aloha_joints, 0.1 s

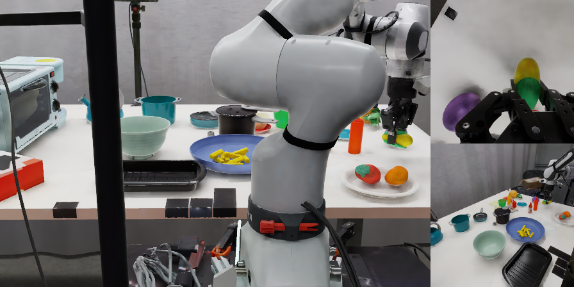R joints -30 40 -2 -93 3 133 -73, 589 -358 57, 0 1 -100, -65 76 1, 34. Camera -755 99 480, 95 1 -31, 1 -100 0
[-0.525, 0.691, -0.027, -1.625, 0.051, 2.324, -1.279, 0.39]

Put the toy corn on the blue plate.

[-0.481, 0.501, -0.024, -1.692, 0.033, 2.203, -1.230, 0.00]
